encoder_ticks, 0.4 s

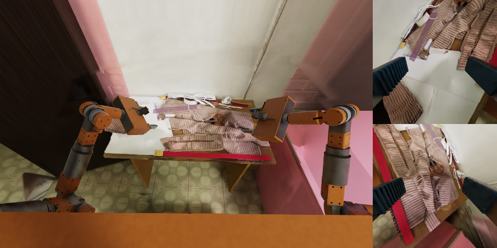R joints 126 -69 -91 -107 46 99 -51, 509 -266 181, 56 42 -71, 82 -41 41, 88. L joints -109 -90 119 -118 -14 91 27, 553 171 140, 53 -43 -73, -81 -51 -29, 88. Torso joints 131. Base. Camera 60 -1 699, 64 0 -77, 1 -100 0
3482,1261,1013,829,2573,3176,1465,88,812,1020,3404,705,1891,3080,2351,88,131,0,0,2048

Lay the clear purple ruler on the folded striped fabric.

3482,1261,1013,829,2573,3176,1465,88,812,1020,3404,705,1891,3080,2351,88,131,16,12,2044
